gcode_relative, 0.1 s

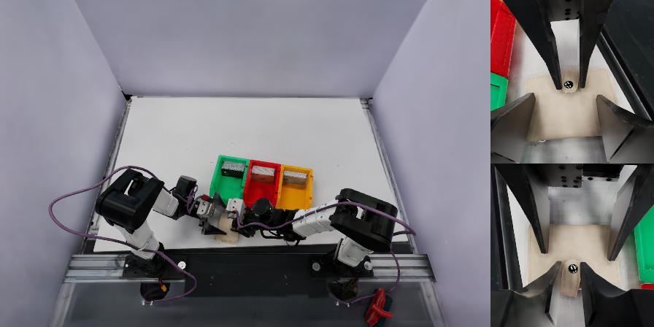R 132 51 38, 17 84 -51, 98 -19 0, 19. L 144 75 34, -26 -95 -19, -96 27 -4, 69. Camera -169 17 957, 52 -1 -86, 0 -100 1

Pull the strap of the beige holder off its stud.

T1 G91 G1 X0.2 Y-0.2 Z0.3 A0.2 B0.1 C-0.1 S7.8
T2 G91 G1 X-0.4 Y-0.6 Z0.4 A-0.1 B0.0 C-0.2 S69.5
